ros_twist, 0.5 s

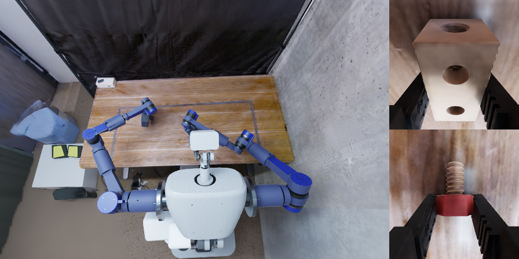R 389 14 21, 1 -25 -97, -100 -3 0, 24. L 560 391 22, 1 25 -97, -100 4 0, 29. Camera -22 38 1186, 39 0 -92, -4 -100 -1

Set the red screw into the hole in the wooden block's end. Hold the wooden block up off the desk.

right_twist: {linear: {x: 0.002, y: -0.004, z: 0.093}, angular: {x: 0.00, y: 0.00, z: 0.00}}
right_gripper: {position: 0.009}
left_twist: {linear: {x: -0.029, y: -0.066, z: 0.070}, angular: {x: 0.00, y: 0.00, z: 0.00}}
left_gripper: {position: 0.015}
